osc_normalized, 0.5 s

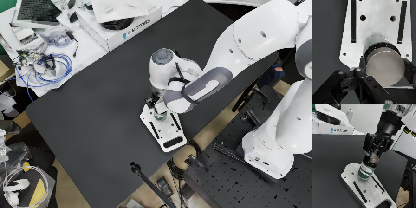R 424 187 134, -1 0 -100, 34 94 0, 55. Camera 118 527 1034, 32 -33 -89, -71 -70 0

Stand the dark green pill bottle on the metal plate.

[-0.022, 0.004, -0.054, -0.002, 0.005, -0.002, 0.64]
